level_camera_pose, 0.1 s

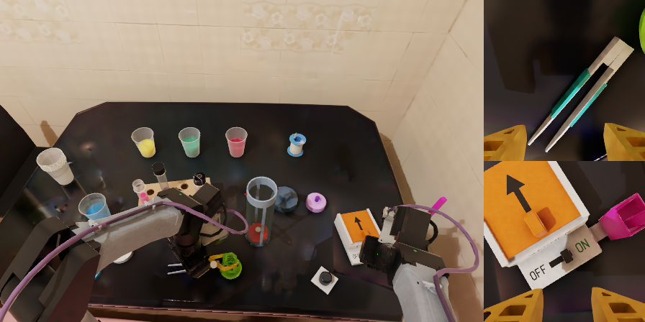R 325 707 301, 17 87 46, 94 0 -35, 30. L -125 745 302, -4 100 0, 64 3 -77, 52. Camera 788, 0 77 64, 100 0 0
R581677325517587546594500465030 L469686325496600500564503423052

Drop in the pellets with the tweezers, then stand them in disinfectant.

L469689326494600496564501423052
